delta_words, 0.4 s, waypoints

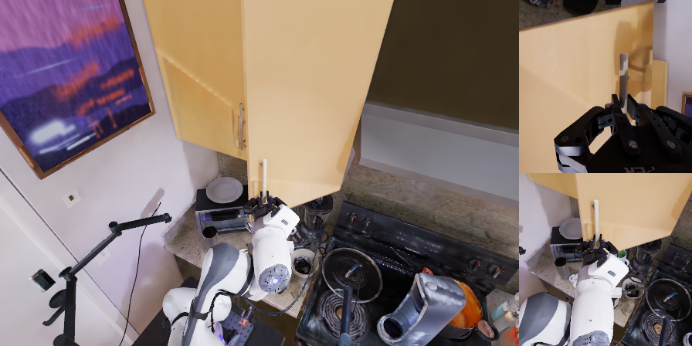R 16 625 606, -4 25 97, -100 -1 -4, 12. Camera 1354, 0 66 75, 100 0 0

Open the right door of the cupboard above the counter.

R right 48 near 61 ccw 8 close 12
